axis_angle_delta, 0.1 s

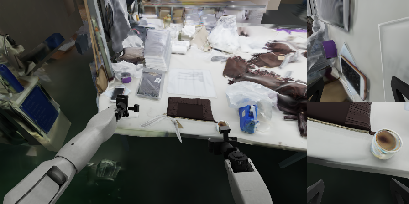R 536 -274 78, 80 -5 -60, 4 -99 12, 89. L 795 244 68, 82 -10 -56, -56 5 -83, 89. Base. Camera 158 62 804, 66 1 -75, 0 -100 0

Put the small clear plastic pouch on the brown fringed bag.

right rotation: 0.22 -0.50 0.84 0.1
left position: 0.0 0.2 -0.2; rotation: 0.97 0.18 0.16 0.2; gripper: 8.9
base: 0.0 0.0 0.0
